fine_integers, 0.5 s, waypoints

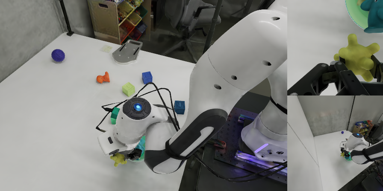R 510 290 168, 22 3 -97, -97 -11 -23, 41. Camera 312 545 889, 24 -61 -76, -93 -36 0
51030,28995,16780,-22125,19648,-2206,4098

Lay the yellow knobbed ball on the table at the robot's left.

51806,34324,9214,-24424,18210,-6326,103
